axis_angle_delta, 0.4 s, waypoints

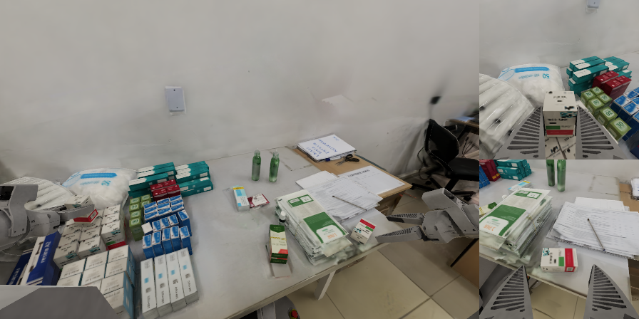R 213 -492 83, 50 46 -73, 68 -73 0, 119. L 216 520 157, 85 -2 -53, -2 -100 0, 60. Base. Camera -237 25 613, 86 -2 -51, -1 -100 2

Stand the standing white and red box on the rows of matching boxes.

right position: 0.0 0.1 0.0; rotation: 0.90 -0.17 0.40 0.2; gripper: 12.0
left position: 0.0 0.2 -1.0; rotation: -0.11 0.99 0.07 0.7; gripper: 5.6
base: 0.0 0.0 0.1
